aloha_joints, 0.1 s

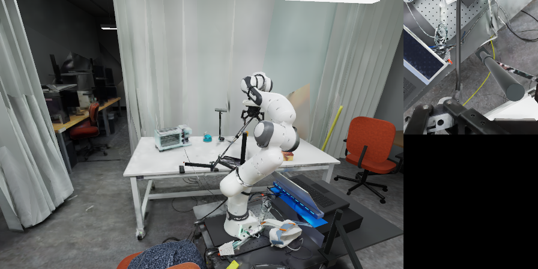R joints -64 -40 -39 -102 -21 67 29, 226 279 546, -8 -5 -100, -74 67 3, 88. Camera -458 -783 926, 28 90 -34, 95 -30 0
[-1.116, -0.690, -0.680, -1.782, -0.363, 1.176, 0.504, 1.00]

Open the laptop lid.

[-1.208, -0.726, -0.691, -1.801, -0.376, 1.131, 0.571, 1.00]
